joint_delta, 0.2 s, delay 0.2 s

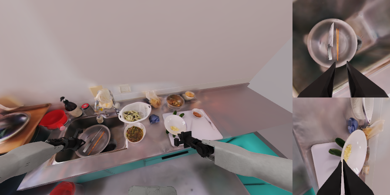R joints -36 -68 82 121 8 -33 4, 449 -185 324, 65 32 -68, 71 5 70, 3. L joints 22 87 -69 -92 74 17 7, 413 574 245, 41 -13 -91, -30 -95 0, 29. Torso joints -205. Base. Camera 153 61 998, 72 1 -69, 1 -100 0

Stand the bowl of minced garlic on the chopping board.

R549466454498455491467497 L500500500500500500500501
